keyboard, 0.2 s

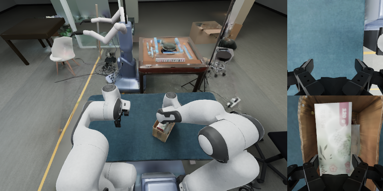R 170 947 545, 0 100 1, 85 1 -53, 67. L -172 771 446, 1 100 1, -1 1 -100, 85. Camera 1090, -1 75 66, 100 1 0

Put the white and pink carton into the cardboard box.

R> r33
